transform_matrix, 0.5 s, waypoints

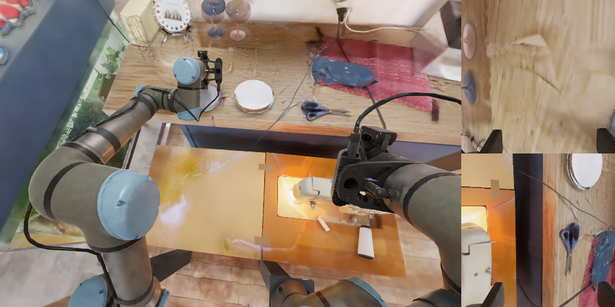R 405 -332 435, 58 -1 -82, 82 0 58, 87. L 870 98 207, 70 -1 -71, -71 -1 -70, 87. Camera 235 -103 843, 36 8 -93, 10 -99 -5
right matrix: 0.007 0.816 0.578 0.405 1.000 -0.003 -0.007 -0.332 -0.004 0.578 -0.816 0.435; gripper: 0.087
left matrix: 0.000 -0.710 0.704 0.870 -1.000 -0.005 -0.005 0.098 0.008 -0.704 -0.710 0.207; gripper: 0.087

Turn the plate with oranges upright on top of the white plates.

right matrix: 0.007 0.817 0.576 0.405 1.000 -0.003 -0.007 -0.332 -0.004 0.576 -0.817 0.435; gripper: 0.088
left matrix: 0.000 -0.708 0.706 0.799 -1.000 -0.005 -0.006 0.097 0.008 -0.706 -0.708 0.212; gripper: 0.086
